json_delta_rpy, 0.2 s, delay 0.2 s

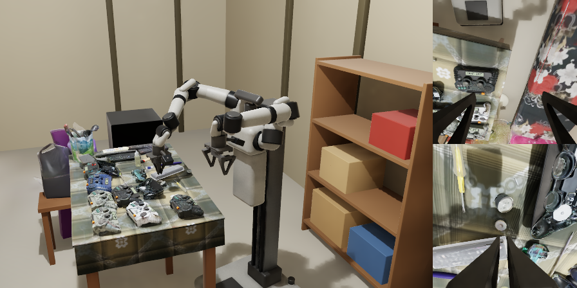R 448 -134 59, 1 -1 -100, 100 1 1, 9. L 390 271 211, 0 0 -100, -1 100 0, 89. Base. Camera 1162 1432 816, -52 -79 -34, -84 55 0

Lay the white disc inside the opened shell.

{"right": {"position": {"x": -1.0, "y": 1.1, "z": -0.8}, "rotation": {"roll": 0.1, "pitch": 0.1, "yaw": 0.2}, "grip": 0.10}}
